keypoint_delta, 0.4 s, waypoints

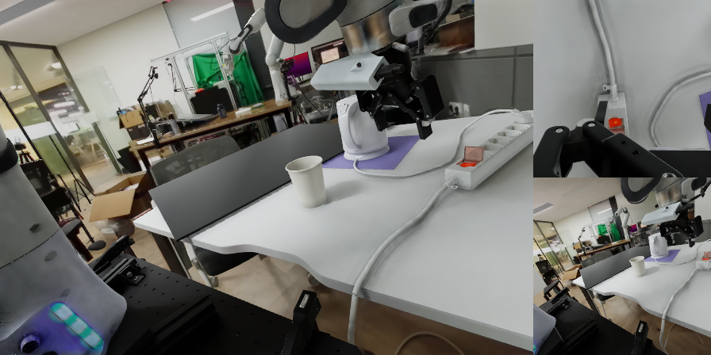R 214 163 476, 21 96 17, -40 -8 92, 88. Camera 307, -10 34 93, 96 29 0

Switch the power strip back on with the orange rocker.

R628551466520501539487481529
